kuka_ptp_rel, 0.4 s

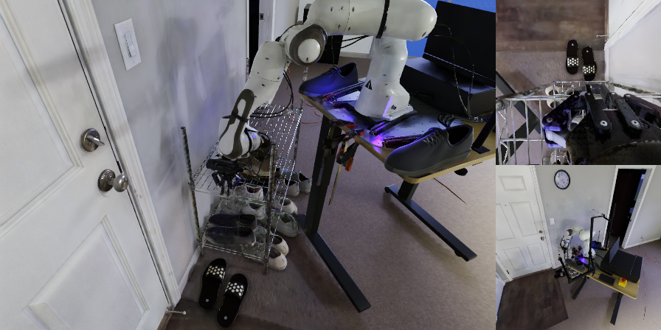R joints -17 89 6 -75 44 167 69, 582 -133 -314, 16 21 -97, 78 -62 0, 23. Camera 827 752 570, -29 -73 -62, -93 37 0

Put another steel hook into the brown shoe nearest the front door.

PTP_REL {A1 0.54, A2 1.99, A3 -0.34, A4 2.56, A5 -0.34, A6 -0.54, A7 0.82}
GRIP(22.8)
